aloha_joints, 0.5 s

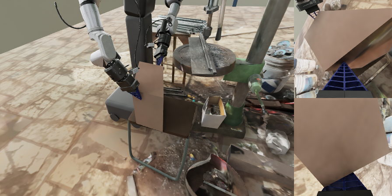R joints 11 -62 31 -55 21 -31 -89, 170 -524 -37, 48 23 -85, 88 -15 45, 0. L joints -40 7 -92 -67 21 9 127, 151 -220 -17, -1 -79 -61, -67 46 -58, 0. Camera 490 -1086 498, -34 69 -64, 91 40 -6
[-0.696, 0.127, -1.608, -1.161, 0.364, 0.153, 2.217, 0.00, 0.197, -1.075, 0.541, -0.958, 0.365, -0.546, -1.551, 0.00]

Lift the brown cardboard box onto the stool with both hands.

[-0.706, 0.170, -1.625, -1.179, 0.379, 0.047, 2.215, 0.49, 0.080, -1.025, 0.565, -0.701, 0.374, -0.789, -1.573, 0.49]
